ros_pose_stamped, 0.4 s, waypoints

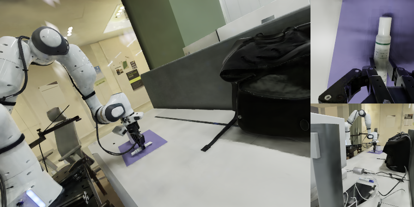R 470 138 19, 0 0 -100, -4 100 0, 26. Camera 197 -704 415, 48 85 -21, 76 -52 -38
pose: {position: {x: 0.4697, y: 0.1384, z: 0.0189}, orientation: {x: -0.022, y: 1.000, z: 0.002, w: 0.001}}
gripper: {position: 0.0263}

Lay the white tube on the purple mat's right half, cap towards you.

pose: {position: {x: 0.4652, y: 0.1369, z: 0.0193}, orientation: {x: -0.026, y: 1.000, z: 0.002, w: 0.001}}
gripper: {position: 0.0001}
